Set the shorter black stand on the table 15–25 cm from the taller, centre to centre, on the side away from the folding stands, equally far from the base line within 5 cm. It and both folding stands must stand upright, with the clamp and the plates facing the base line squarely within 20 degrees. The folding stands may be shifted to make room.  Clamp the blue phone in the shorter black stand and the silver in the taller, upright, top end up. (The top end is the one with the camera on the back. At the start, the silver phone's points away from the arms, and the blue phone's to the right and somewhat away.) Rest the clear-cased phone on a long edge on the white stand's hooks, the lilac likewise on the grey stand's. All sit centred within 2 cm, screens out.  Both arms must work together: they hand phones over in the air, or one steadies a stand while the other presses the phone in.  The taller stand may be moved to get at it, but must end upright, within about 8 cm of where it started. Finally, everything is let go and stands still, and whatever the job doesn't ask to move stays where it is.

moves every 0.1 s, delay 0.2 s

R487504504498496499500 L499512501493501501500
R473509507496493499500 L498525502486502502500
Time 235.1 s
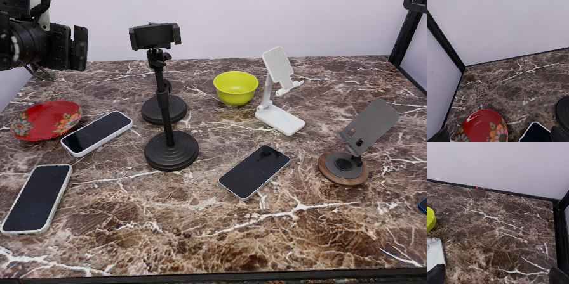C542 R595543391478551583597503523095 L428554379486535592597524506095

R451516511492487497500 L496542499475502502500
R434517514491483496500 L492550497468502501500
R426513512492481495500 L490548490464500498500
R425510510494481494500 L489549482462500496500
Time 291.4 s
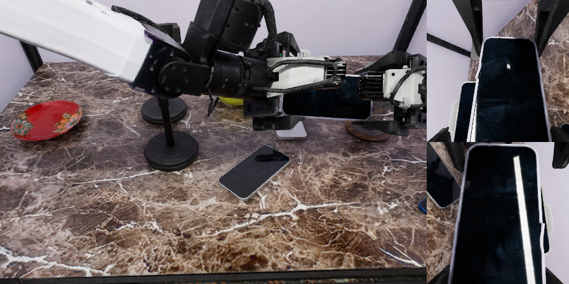C542 R558572355437549560505425566076 L534566355578542546498575434093

R513501507500500498490 L422522471484498486480
R527499516501500497490 L419527475479497480486
R549494529503500496490 L420528478476497476478
R562489537505498495490 L421526477475498473486
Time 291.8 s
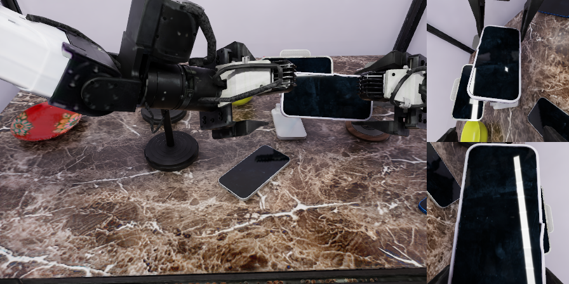C542 R560572356437549560505425566076 L514565347581538545507570429076

R564486541508495497490 L424522486473501472480
R561484543512491498490 L426521495471504471488
R550496537513489499490 L436523515469510475488
R542502535514488499490 L445526524469517478495
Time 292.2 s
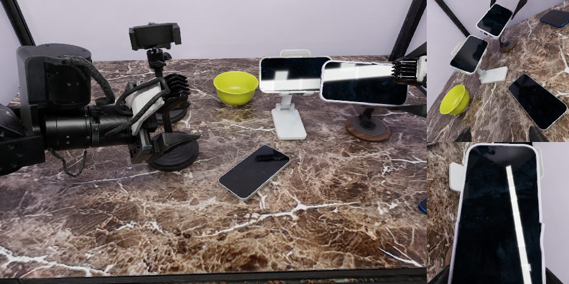C542 R583574369446552567509425566076 L487573344586527544529547417052

R527498528515488500490 L463528529470524483500
R517494523514489500490 L475527528473528486500
R506485516513491500490 L490514518481527488500
R500482510511492501490 L494513507485523491500
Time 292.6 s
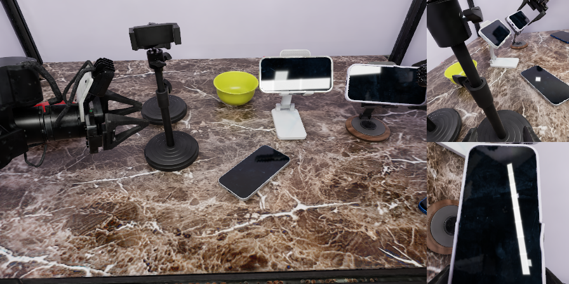C542 R598581379445550567507423563076 L467580359591518538536514408044

R498482507508494501490 L497519490486517496500
R498485505506495502490 L498523483486513499500
R499487504504496502490 L499524483486508501500
R499488504503496502490 L498524486488506501500
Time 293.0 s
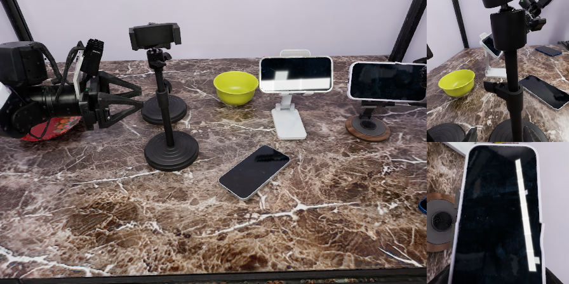C542 R599580381443545568504418558076 L465577367597510521520508402044

R499490503502497502490 L498523490489504502500
R499495501 L498523491490503502500
R499501498 L497521492490502502500
R499504498 L498515494494501501500
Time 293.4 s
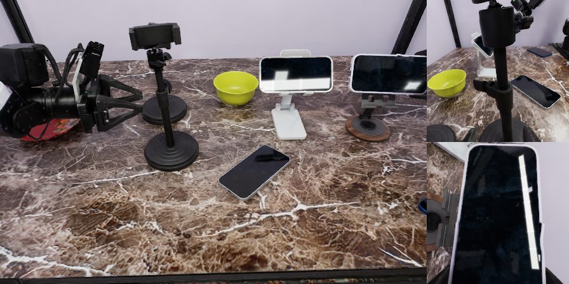C542 R599576383440542569503416554076 L465579365598510516516503401044

R500504498 L498508496497501501500
R500503499 L499504497
L500502497
hold
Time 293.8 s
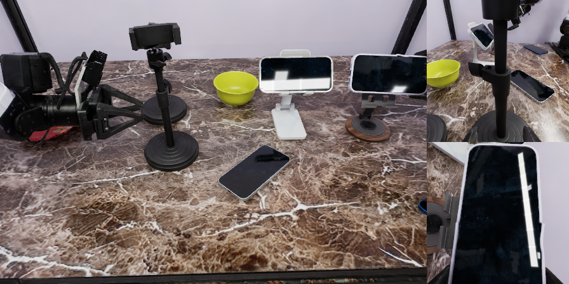C542 R598576382439542567504416555076 L465583364598512514514496401044

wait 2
R501504503 L511501501500505500500
R502508507500500498490 L523502503500511500500
R502512510 L532502505500513500500
R503513513502501497490 L537502505501512499500
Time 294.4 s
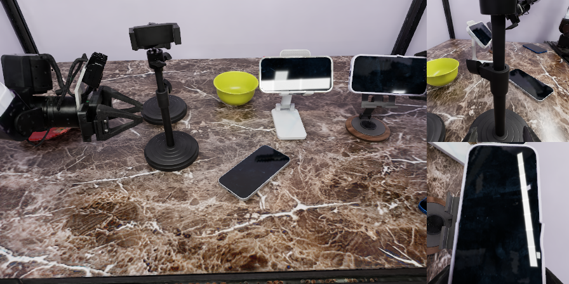C542 R598577382439542567504417556076 L465584364598513513513496401044

R503511513503501496490 L531502500500508499500
R503510513504501496490 L524502499500504500500
R502509508504501496490 L515498502
R501509504504501496490 L510493506
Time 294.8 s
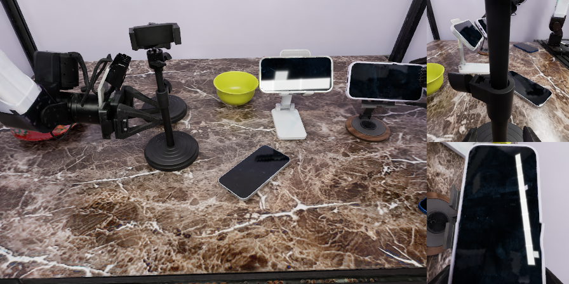C542 R599582384439544566504419558076 L474586364599513502502495400044

R501508501503501496490 L507493508
R500510497502501497490 L506494508
R499512495 L506494508
R498513494 L506494509
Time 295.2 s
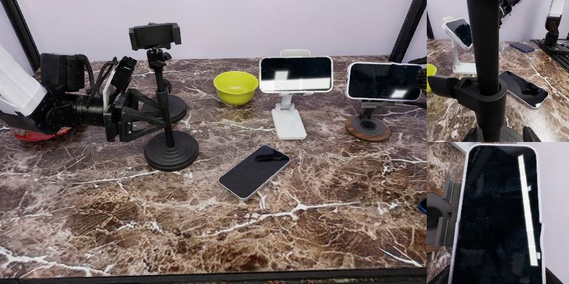C542 R600582386439542568503417555076 L476586363599513499500495400044

R497513494 L505495508
R497513494 L503497505
R497513494 L501500502500499500460
R497513494 L500502500499500500460
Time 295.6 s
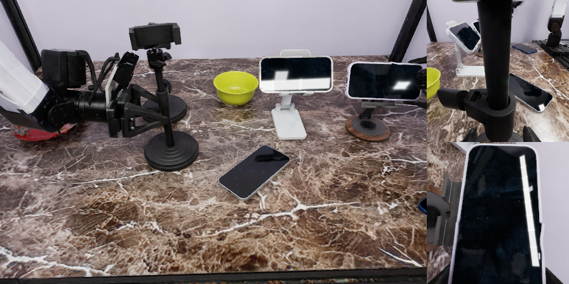C542 R600582386440542568503416554076 L477584365599513501501497400044

R498512495 L500502499499500500472
R499507497 L500502499499500500485
L500502499500500500485
L500502499500500500485
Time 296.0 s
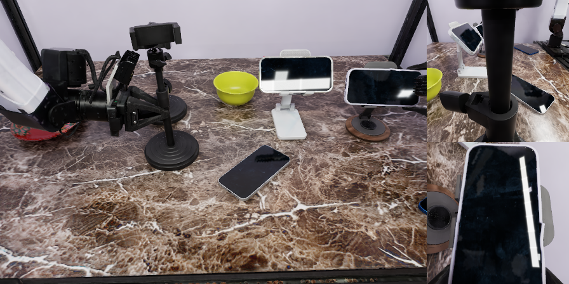C542 R600585385440543568503417555076 L477584365599512501502497400016

L500502499
L500502499
L500502499
L499502499
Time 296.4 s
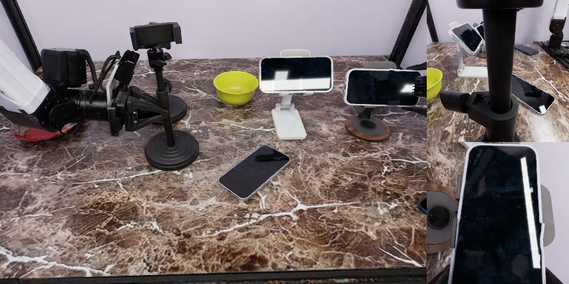C542 R600585385441543568502416554076 L477584366599512502502496400016

L499502499
L499502499
L499502499
L499502499
L499502499
L499502499
L500502499
L500502499
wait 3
R500501499499500500520 L499501499500495500490
R500501499499500500520 L499500499500489500490
R500501499499500500517 L498499500499481500490
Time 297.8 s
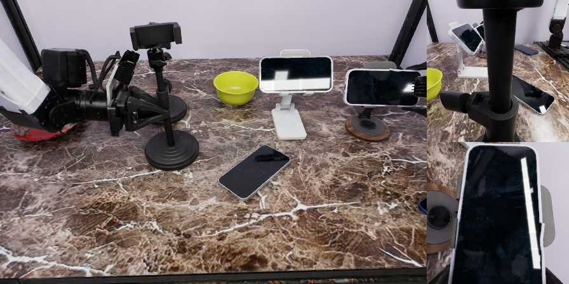C542 R600585385441543568502416554077 L477584365599512501502497400016

L499499500498475500490
R498492490 L500499502497471500490
R498485480 L500499504497469500490
R486484474497508504500 L499499506496468500490
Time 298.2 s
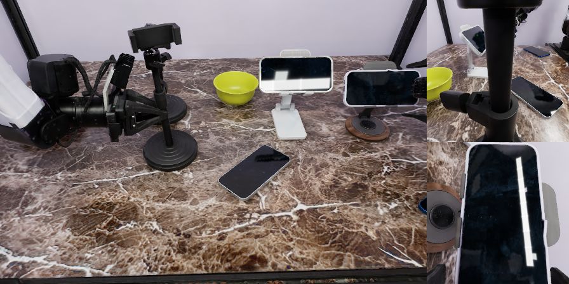C542 R600586384441544568502417556094 L476584364598511516516499401016

R475486473492517508500 L497500509496468500490
R467496477486527513500 L495500511497472499490
R464500486483533516500 L493500512498476499490
R470502494482540517500 L492499512498482500490
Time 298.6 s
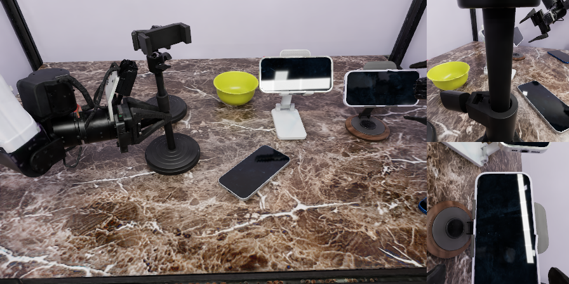C542 R593582375444545570506419558094 L478584362591511539540498408016

R476503498481545518500 L493499512498487500490
R479503498481549518500 L493504511498491501490
R482505497480551518500 L493509510498493501490
R483504497481552517500 L494508509499493501490
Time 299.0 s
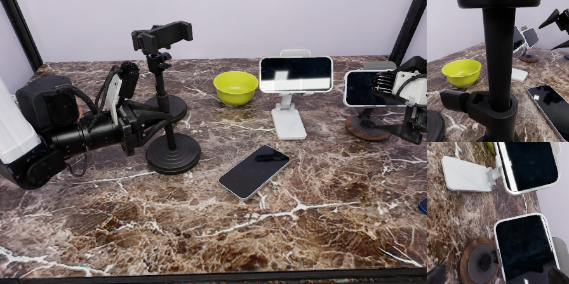C542 R576583368456553572529432567094 L478584363586510550550497414016

R482496501483553517500 L494508508498494501490
R479491503486553517500 L495508507498494502490
R477492500486553517500 L494508508497494502490
R476495497486552516500 L495508507497495502490
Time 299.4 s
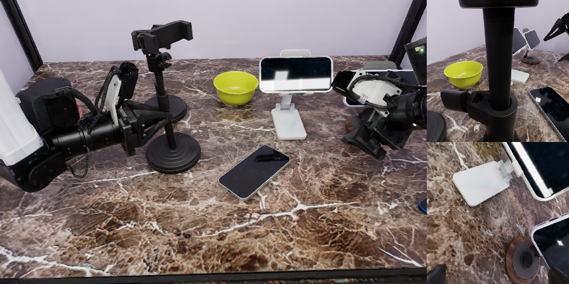C542 R564587362476567570558452565094 L478584363586509551551498414016

R475497494485551516500 L494508507497494502490
R474498491485550515500 L495508506497495502490
R472499488485548515500 L496508504497496502490
R471500486485547514500 L497508503497497502490
